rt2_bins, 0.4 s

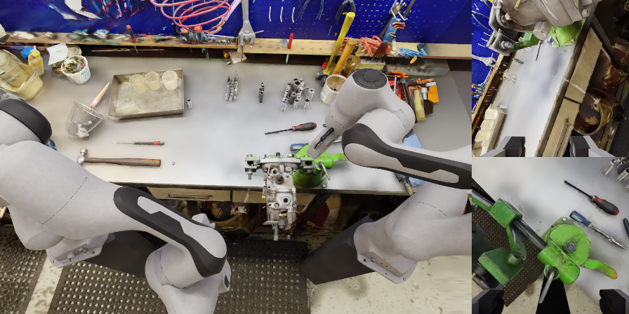R 226 -285 320, 0 3 -100, 71 -70 -2, 78. L -44 42 243, 76 -10 -64, -62 -37 -69, 35. Camera -218 -17 1077, 45 1 -89, 3 -100 1

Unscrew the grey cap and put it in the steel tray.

0 128 128 128 128 128 128 1 102 98 151 114 91 144 143
